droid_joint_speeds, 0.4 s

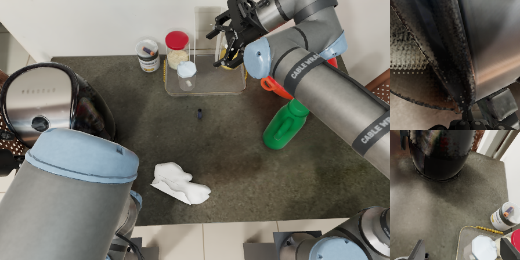R joints -66 -98 -96 -49 127 -73, 556 -16 346, 7 69 -72, 95 18 26, 87. L joints -15 -79 -128 -82 67 95, 306 506 144, 30 -40 -87, -33 -89 30, 0. Camera 59 54 858, 43 -2 -90, -4 -100 1

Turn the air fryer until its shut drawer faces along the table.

[0.00, -0.01, 0.00, 0.00, 0.00, 0.00, 0.00, -0.04, 0.02, -0.02, 0.01, 0.00, -0.01, 1.00]
